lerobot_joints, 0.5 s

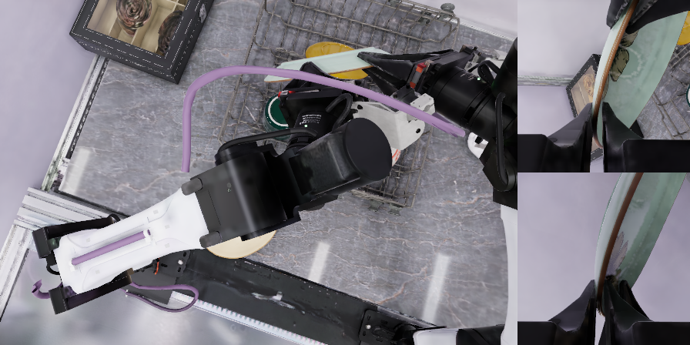R joints 25 106 123 -49 -30 103, 392 10 396, 43 78 -46, -65 -8 -75, 6. L joints -51 97 117 -53 -44 33, 352 77 398, 92 -4 -40, -36 -53 -77, 6. Camera 149 86 878, 11 4 -99, 32 -95 0
{"right_j1.pos": 24.8, "right_j2.pos": 106.3, "right_j3.pos": 122.6, "right_j4.pos": -49.1, "right_j5.pos": -30.5, "right_j6.pos": 103.5, "right_grip.pos": 7, "left_j1.pos": -51.3, "left_j2.pos": 96.5, "left_j3.pos": 116.9, "left_j4.pos": -53.4, "left_j5.pos": -44.1, "left_j6.pos": 32.6, "left_grip.pos": 6}

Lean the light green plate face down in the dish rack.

{"right_j1.pos": 24.9, "right_j2.pos": 106.4, "right_j3.pos": 122.8, "right_j4.pos": -49.4, "right_j5.pos": -29.6, "right_j6.pos": 103.6, "right_grip.pos": 0, "left_j1.pos": -51.5, "left_j2.pos": 96.3, "left_j3.pos": 116.6, "left_j4.pos": -53.0, "left_j5.pos": -43.7, "left_j6.pos": 33.1, "left_grip.pos": 43}
